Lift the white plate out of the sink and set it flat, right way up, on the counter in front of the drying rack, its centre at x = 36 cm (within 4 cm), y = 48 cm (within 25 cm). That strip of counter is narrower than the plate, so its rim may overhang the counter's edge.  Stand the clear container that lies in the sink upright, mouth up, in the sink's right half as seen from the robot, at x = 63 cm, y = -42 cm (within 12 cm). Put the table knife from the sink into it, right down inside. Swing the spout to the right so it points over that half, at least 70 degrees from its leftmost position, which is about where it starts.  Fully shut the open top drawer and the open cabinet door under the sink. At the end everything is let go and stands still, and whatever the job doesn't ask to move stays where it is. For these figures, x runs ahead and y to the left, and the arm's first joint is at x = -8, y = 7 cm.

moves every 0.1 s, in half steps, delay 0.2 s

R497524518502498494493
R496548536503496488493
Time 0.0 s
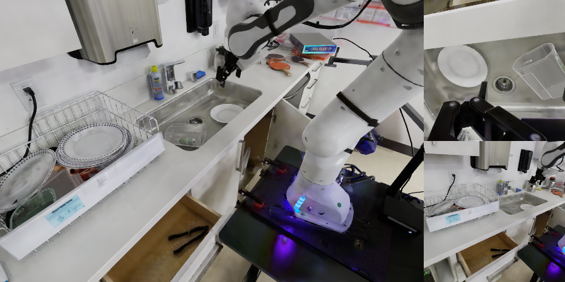C540 R520608473496596528426516435088e595508368

R495548538503496488494
R491558552504496487489
R488562561504498485488
R486568571508498481491
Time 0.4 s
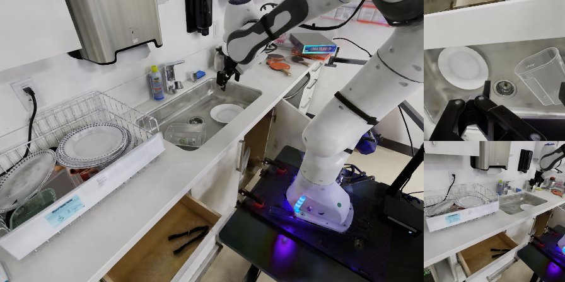C540 R521615476500596528428520433079e590508372

R486554563506498485500
R483558564506498485488
R482560568506496485488
R483566572507496483491
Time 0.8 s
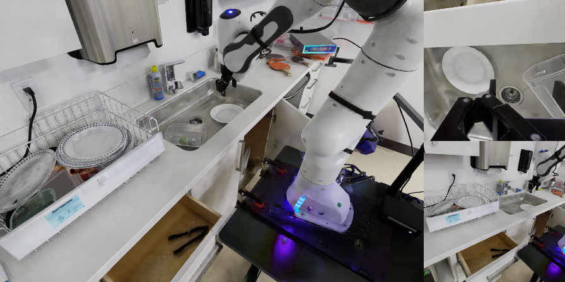C540 R520623482506595530431526432068e583508380

R484556562506498487500
R482560563506498485490
R480564567506498485489
R481570574509496484490
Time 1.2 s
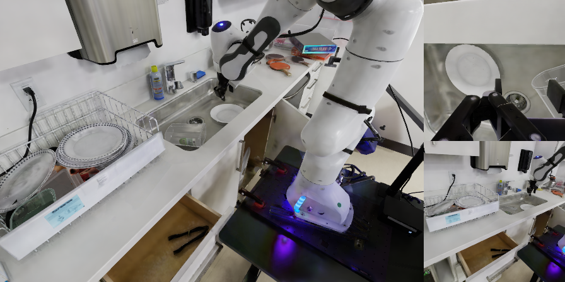C540 R520633489513594532436533431058e575511390

R482556563508498488500
R483562566507498490492
R484564570508498488492
R484570577508496488493
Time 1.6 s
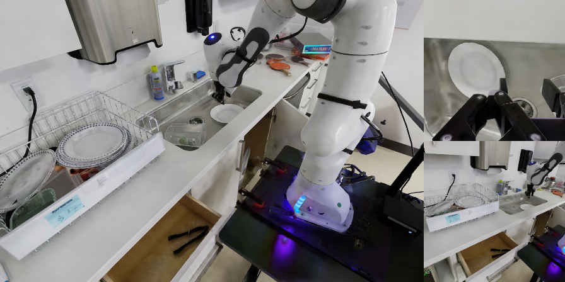C540 R518642496520592534440539430046e567515399

R487558565507498490500
R485562566509498490494
R484564570509498490494
R483570574511498491495
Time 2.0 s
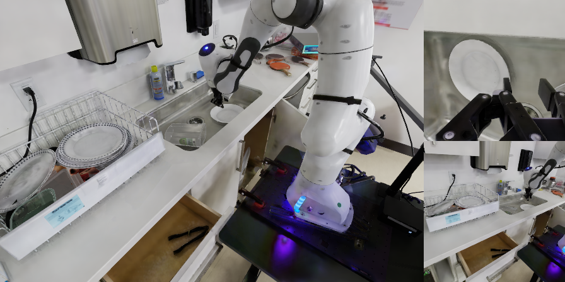C540 R517653504525590537445544429039e559522409

R482556563509498492500
R481562565510498493500
R480564569510496493500
R480570575512496493500
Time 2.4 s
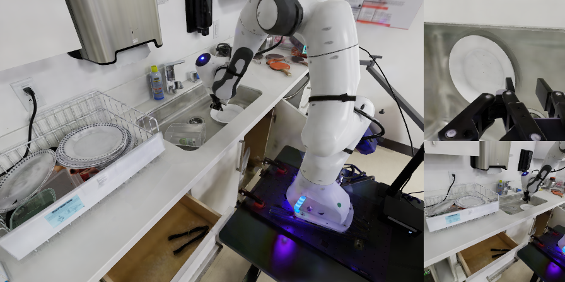C540 R516662511529587539448548430033e553529416

R483558564510498495500
R483562566512498495500
R480564567512498495500
R481570574514496496500
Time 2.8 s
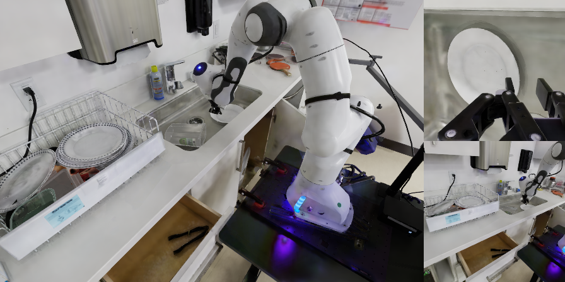C540 R516671517531586541451552430033e548537422

R482558563512498495500
R482560563512498495500
R482556561511498497500
R482550561511498497500
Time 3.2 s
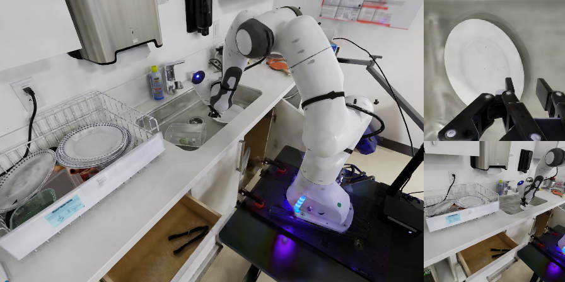C540 R514682525533583544453555431033e543547427

R484544556511498497500
R485530546511498499500
R486524540509498498500
R487520536509498498500
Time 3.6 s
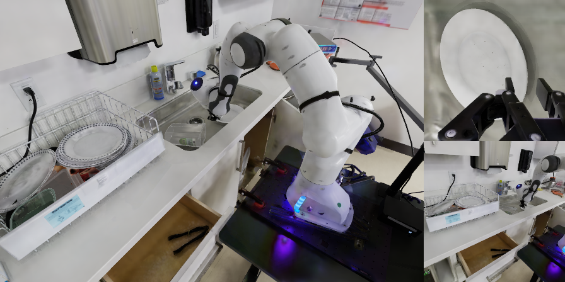C540 R514688530534582546455557432033e540554430

R488516534508498500500
R490516533508498500500
R491514531508498500500
R492514529508498500500
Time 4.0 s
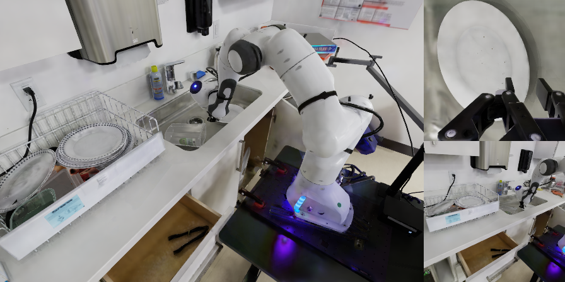C540 R513692533534581548455559432033e539559432

R490514528508498500500
R491510524506498500500
R491506522506500500500
R492500519506500500500
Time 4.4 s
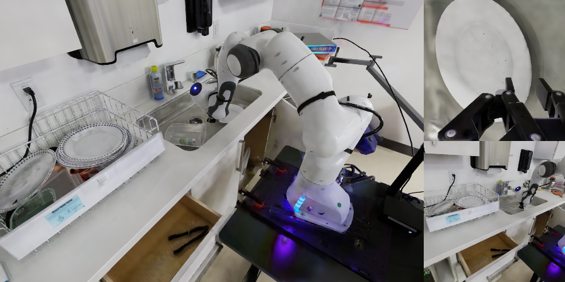C540 R512694535535580549456560433033e538562433

R495498517
R496496515
R498496514
R497496512
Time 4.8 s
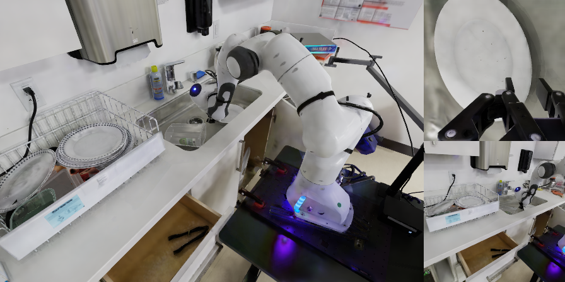C540 R512695536534580549456560433033e538564433

R498498506
hold
hold
hold
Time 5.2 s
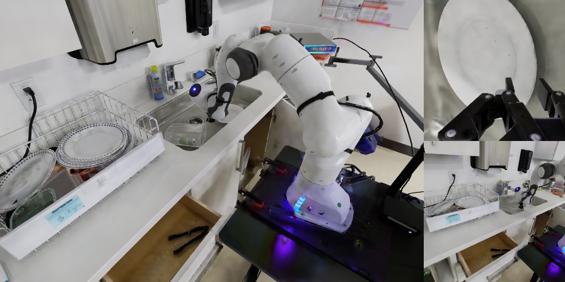C540 R511695537534579551456561434033e537564433

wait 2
R503512503
R505526504
R508538507
R508546509
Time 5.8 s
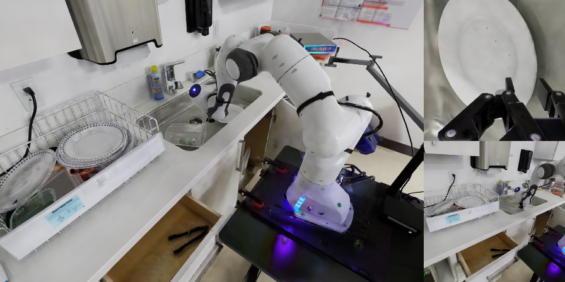C540 R512695537535579551456562435033e537566433

R508544515
R507540519
R508530523
R509524526
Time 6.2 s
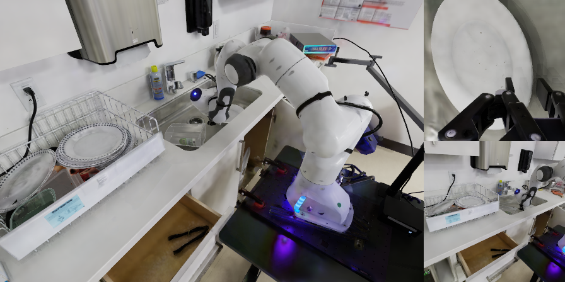C540 R513701538536578551457562435033e536569434

R511518528
R511516528
R506512521497498503467
R502510513497496503467
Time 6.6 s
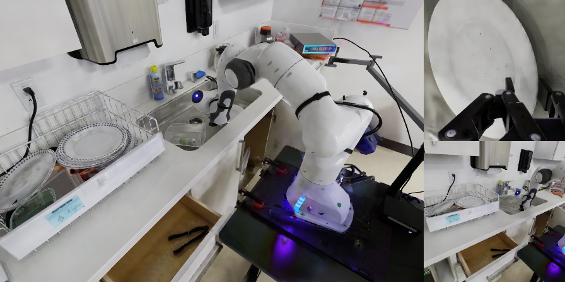C540 R516704541536578551456563436033e537573436

R500508508498496501470
R498504506498496501480
R497506503496498501483
R498508499496498501483
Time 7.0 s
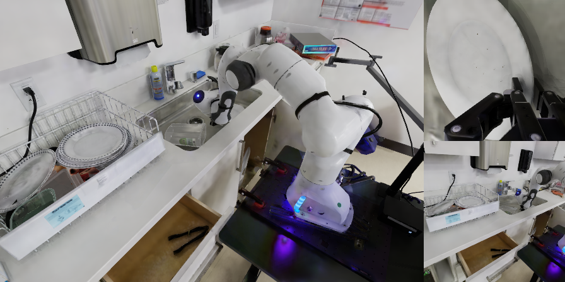C540 R516704543536578552456563436017e538574437

R499510498496498501484
R499510498
R499510496
R499510496
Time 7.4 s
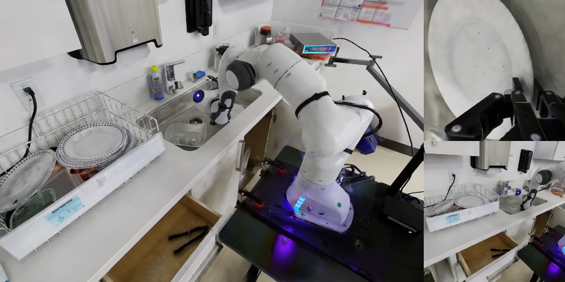C540 R516704543536577552457563436017e538574437

R497510495
R499490496
R501472498499502502490
R502450499502500501490
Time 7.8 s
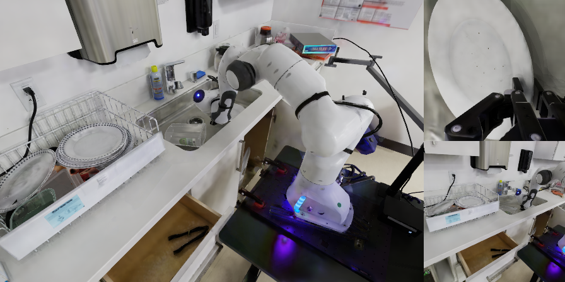C540 R516704544535578552457563435017e538574437

R502432499502500499490
R505412497507498496490
R509400492508496494485
R510384486514492489486
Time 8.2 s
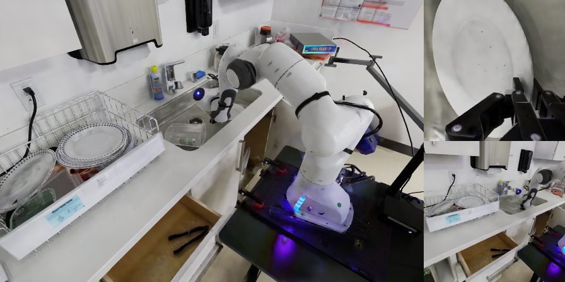C540 R515701545535578553457563435015e538573437

R511372482518486487488
R509362478523484484491
R508360473525486486493
R511366470524488488500
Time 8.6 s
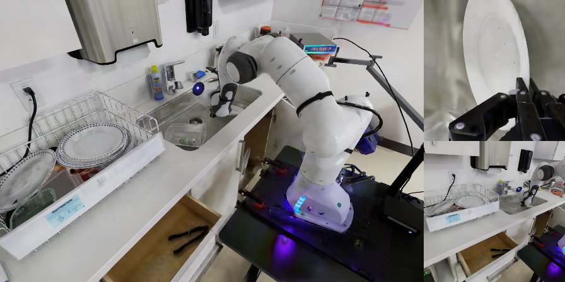C540 R515687547534572560465569437005e537564433

R515364477524490488500
R520388483521494492500
R521412485516500496496
R522434488511502499496
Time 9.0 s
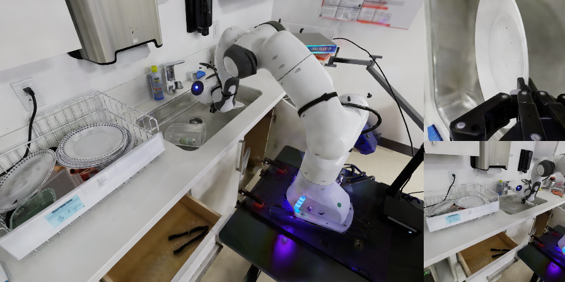C540 R513677545533566567473575439005e534557427

R521446492511502499496
R518448495511502499496
R515448498511502499496
R509452496508504500496
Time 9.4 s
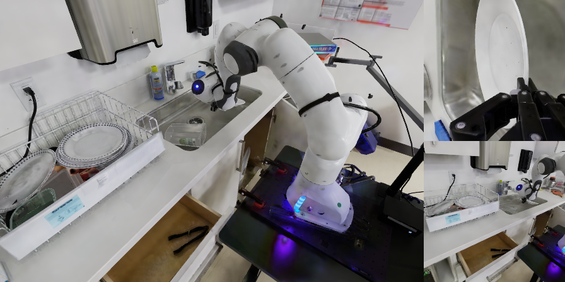C540 R515673544533564569475577441005e534553424

R506464495506502502496
R506478495
R505492497
R504502499
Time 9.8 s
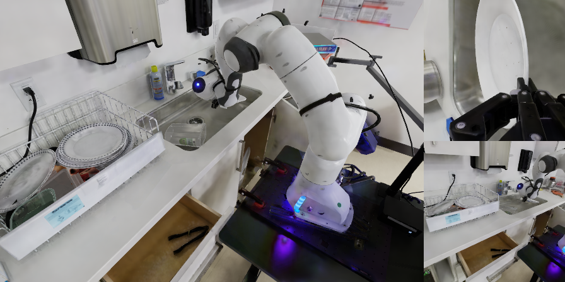C540 R515667544533562571474578443004e534551422

R501506502
R499506504
R496504505
R496504505
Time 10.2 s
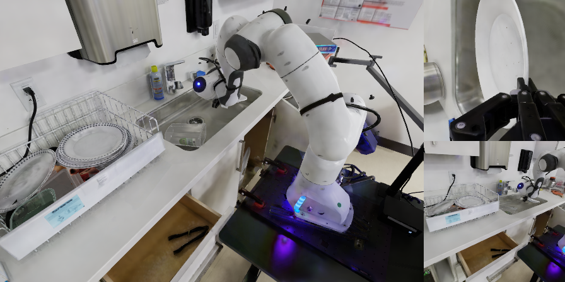C540 R516667543533562571473578444004e535549421

R496504505
R496504505
R496504505
R496504505
R496504507
R496502505
R496502505
hold
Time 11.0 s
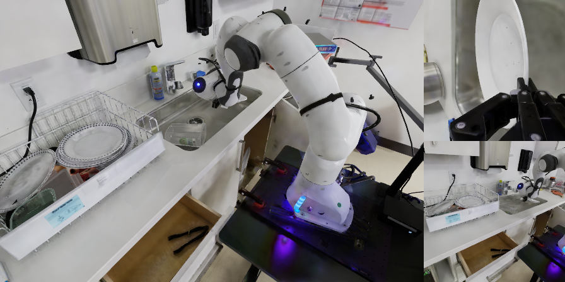C540 R516667543533562571474579444004e535549422

hold
hold
R493496473501500498496
R485490444502498494496
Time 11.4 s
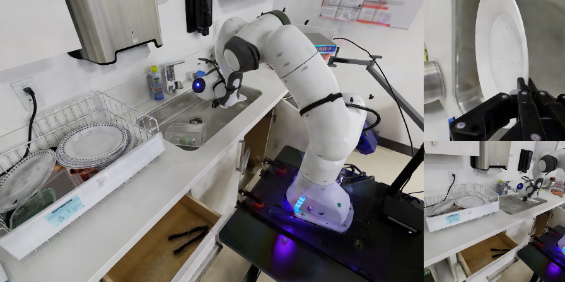C540 R515667544533561572474579444004e534550421

R477486416504498493496
R473480394505496491496
R475472384505496491496
R492470412502498494496
R500468413502498494496
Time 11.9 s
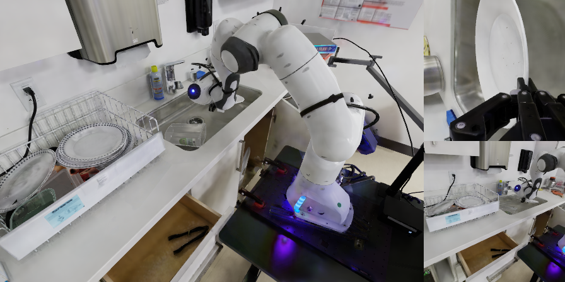C540 R510667535534558574478581446004e531549417

R505468412500498494496
R501468402502498492496
R503472418
R499474412502498494496
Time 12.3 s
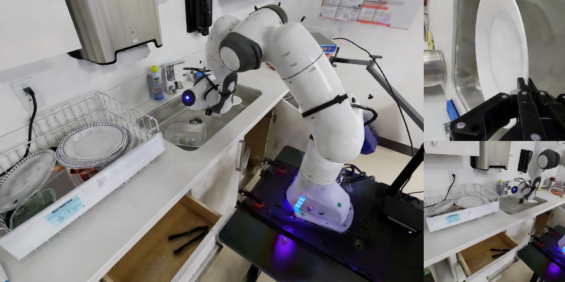C540 R506665523535555576483584448004e529544409

R498474406500498494496
R497472397500498492496
R502476415500498494496
R499478410500498494496
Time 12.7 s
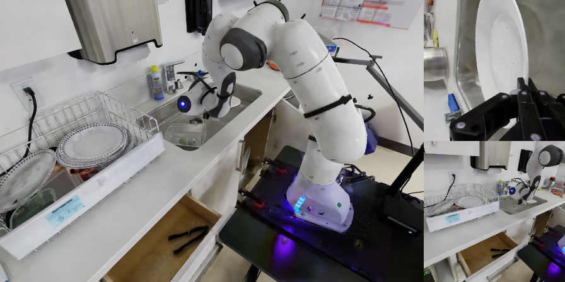C540 R503663514535552578486585449004e529541403

R501478404501498496496
R499478396502498494496
R504480414
R504482409499498496496
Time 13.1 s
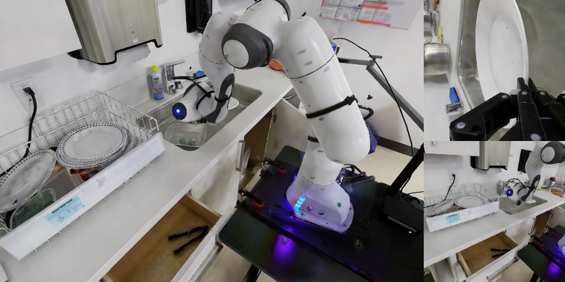C540 R499661503535549580489587451004e529537397

R507482406499498496496
R506482395499498496496
R509484413
R510484409499498496496
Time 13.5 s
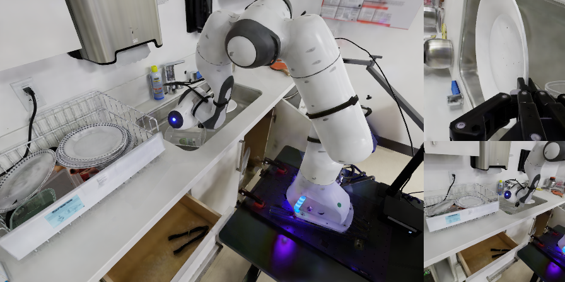C540 R496659492534547582493588453004e529535392

R511486405
R510486395499500496496
R515488413
R514488408499500498496
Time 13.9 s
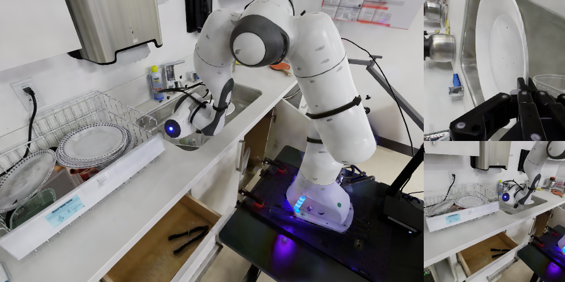C540 R493658479531544584496589455004e530532387

R515490404499500498496
R516490396499498498496
R519490414
R519490412499500498496
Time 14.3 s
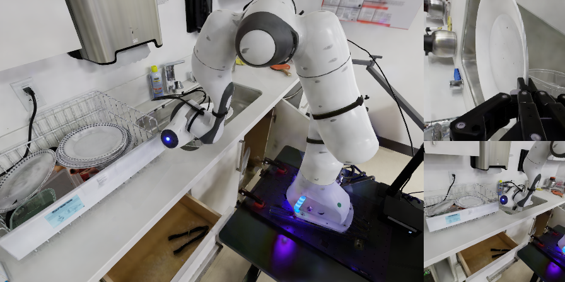C540 R490658469529543585497590456004e531531382

R521490408501500498496
R517490399501500498496
R520492416
R521492414499498498496
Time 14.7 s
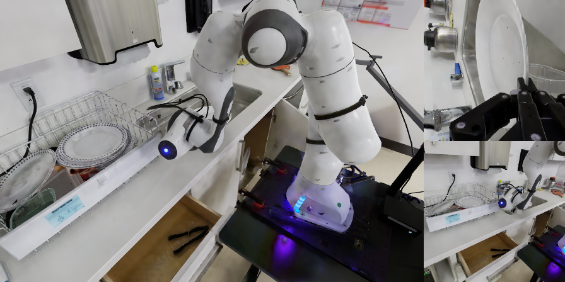C540 R488657456527541587499591458004e532529377

R522492411499498498496
R522492402501498498496
R525490420
R522492417501500498496
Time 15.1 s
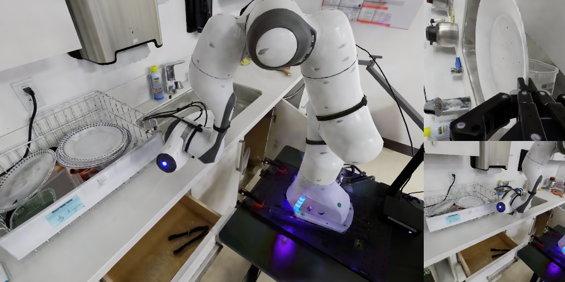C540 R486658446524540589500591459004e532529373

R523492415501500498496
R522492404501498498496
R524492424
R525494422501498496496
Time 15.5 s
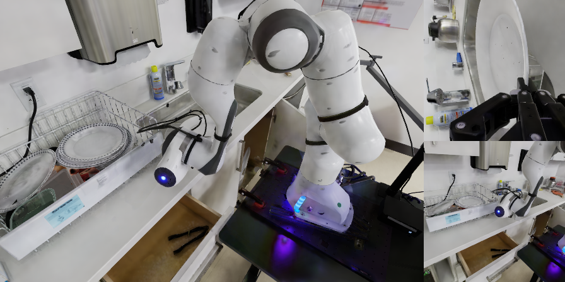C540 R485658434521539590500592461004e532529369

R524494417501498496496
R522494409501498496496
R523494428
R520496425501500496496
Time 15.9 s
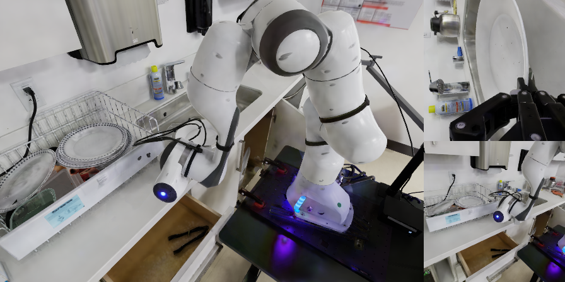C540 R483658421517537591501592462004e533529364

R519496422503500497496
R514498410503498497496
R514500429
R514502425503500497496
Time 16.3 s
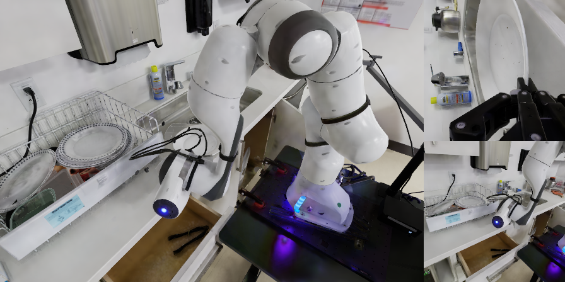C540 R483657409514536592502593463004e533529360

R514504423503500497496
R511504414506500495496
R513504433504500495496
R512506429506500495496
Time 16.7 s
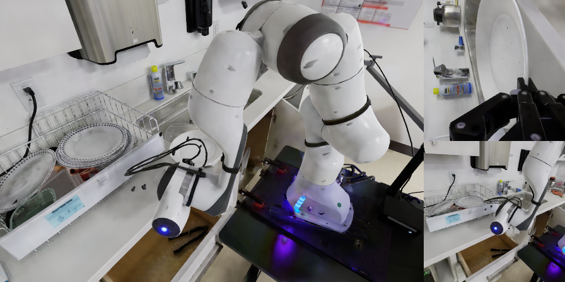C540 R482657399510536593502593464004e533530356

R512506424506500495496
R509506413506500495496
R512506431
R507506427503498497496
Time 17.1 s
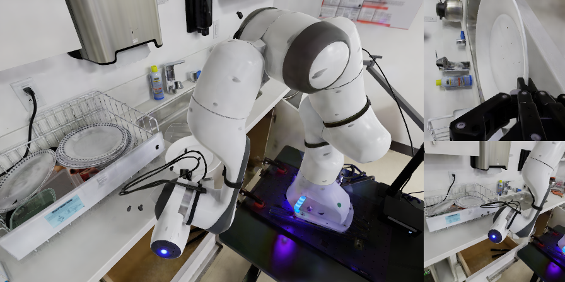C540 R480657388507534594503594466004e533532351

R503508426503498497496
R499508416503496497496
R504506437
R498508435503496497496
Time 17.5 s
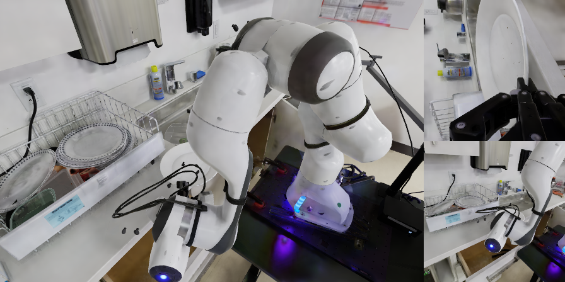C540 R477658375502533594503594467004e532535346

R490510433503494497496
R481510424502490499496
R488508440503494497496
R474510445501488498496
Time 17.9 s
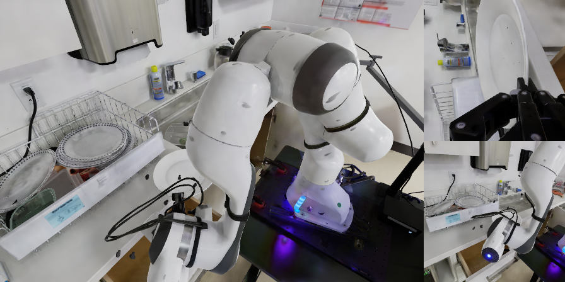C540 R474659366497533594503594467004e532538342

R459512448499484498496
R450512450499480498496
R444516450497478497496
R444518455497478497496
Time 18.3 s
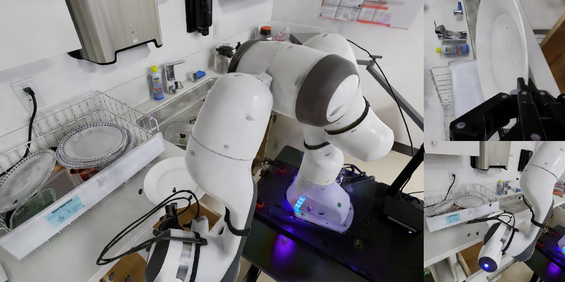C540 R468659357490533594503594467004e531541338

R453518461497480495496
R463520468498482493496
R470522475498486491496
R481520480498488491496
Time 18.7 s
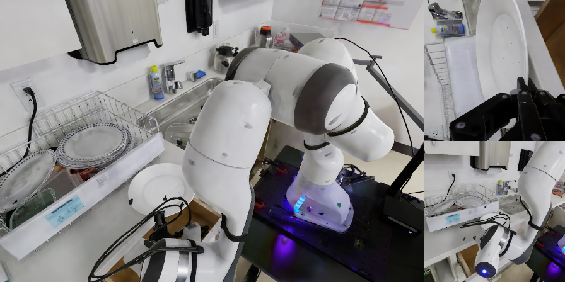C540 R459661350479535591502594465004e530544336

R487524486498490491496
R495524490501492490496
R498526493501494490496
R501526496501496490496
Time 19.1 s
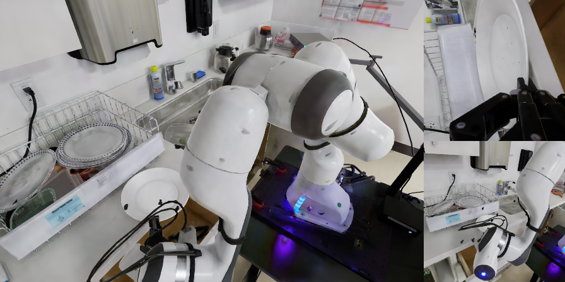C540 R456663348476536590503593464004e529545336

R503528497501496490496
R503528497500496492496
R502522499502496492496
R502516499502496492524
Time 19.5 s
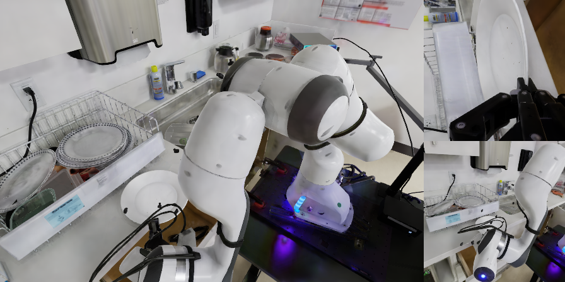C540 R455666347475536590504593464004e528547335

R504512499502496492524
R504508499502498492522
R508510500500498492512
R508510500500498492500
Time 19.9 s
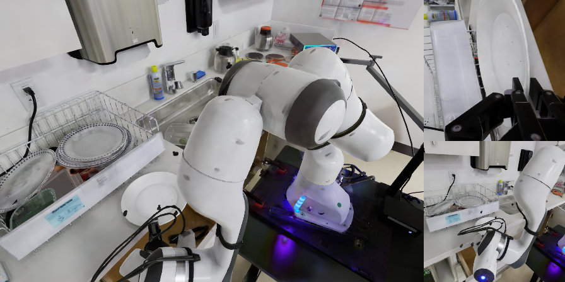C540 R455667347475536590505593464021e528548335

R508510500500498492500
R508510500500498494500
R508508500
R508506500
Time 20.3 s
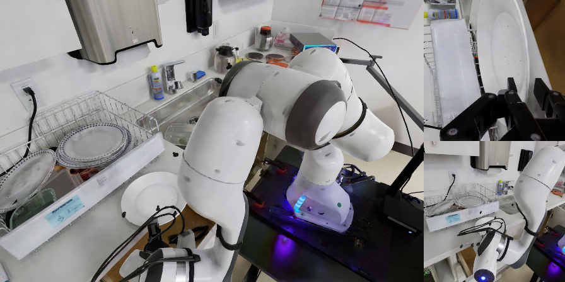C540 R455667347475535590507594465028e528549334

R506504502
R506502502
R504500501
R504498501
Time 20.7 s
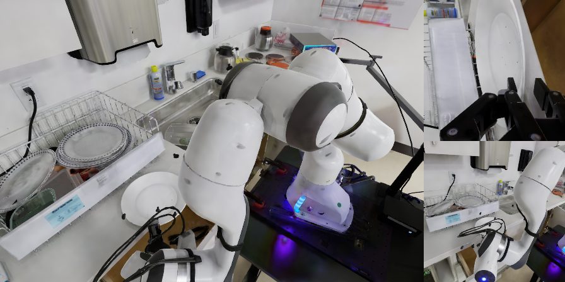C540 R455668347475536590508593465028e528549334

R502496501
R502496501
R502496501
R502496501
R502496501
R500496500
hold
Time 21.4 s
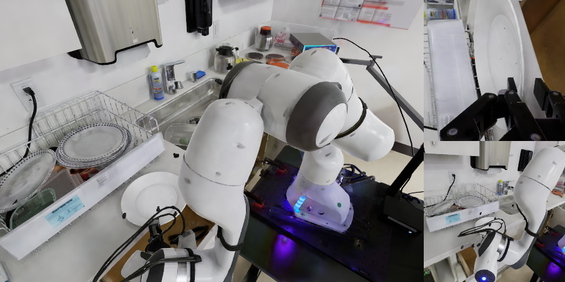C540 R456668347475536590508593465028e528549334

hold
hold
hold
R507498475
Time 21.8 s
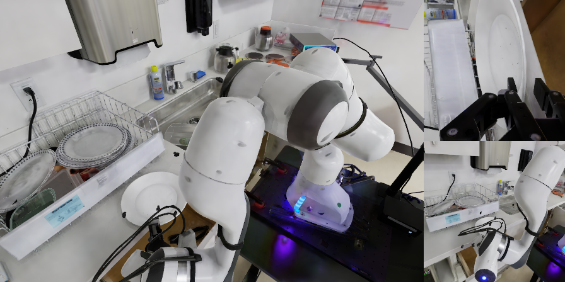C540 R456668347475536590508593465028e528548334

R515496448
R536496427494498498500
R549496416490496497500
R545494432492498498500
R556496445489496495489
